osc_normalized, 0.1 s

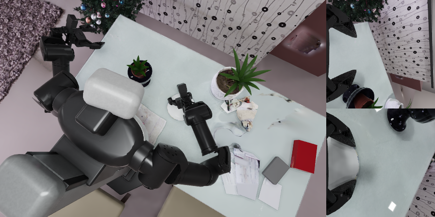R 405 -80 0, 35 46 -81, 80 -61 0, 92. L 379 444 233, 75 -30 -59, -38 -92 -2, 92. Camera 52 -214 1199, 18 13 -97, 58 -82 0

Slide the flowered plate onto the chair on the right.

[-0.017, -0.031, 0.001, 0.000, 0.000, 0.000, -1.00, 0.000, 0.000, 0.000, 0.000, 0.000, 0.000, -1.00]
